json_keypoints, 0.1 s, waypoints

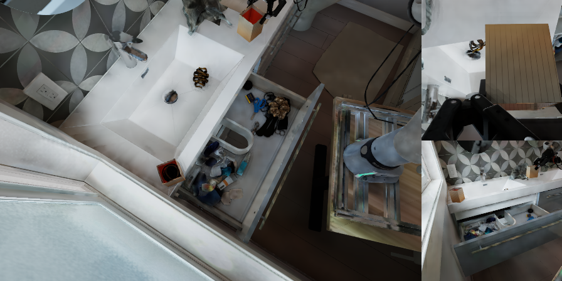R 556 -378 122, 40 62 -67, -84 54 0, 72. Camera 554 326 751, 7 -29 -95, -97 -23 -1
{"arm": {"points": [507.7, -452.8, 202.6, 594.6, -403.0, 122.0, 516.9, -353.2, 121.8]}}

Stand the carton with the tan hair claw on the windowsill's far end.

{"arm": {"points": [505.1, -451.8, 206.7, 591.7, -401.4, 126.3, 514.9, -351.5, 127.2]}}
